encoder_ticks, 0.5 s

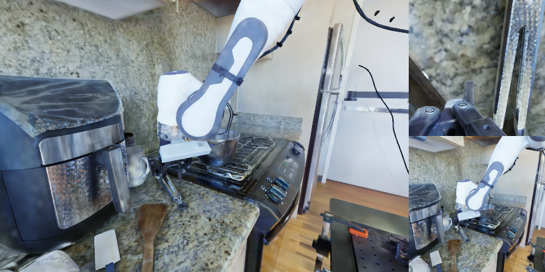R joints 3 33 0 -113 -22 157 51, 656 36 38, 20 -12 -97, 49 87 -1, 64. Camera 269 446 334, 51 -82 -25, -85 -53 1
2083,2428,2050,763,1795,3832,2624,64

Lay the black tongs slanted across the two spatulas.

2102,2473,2025,786,1781,3871,2649,65
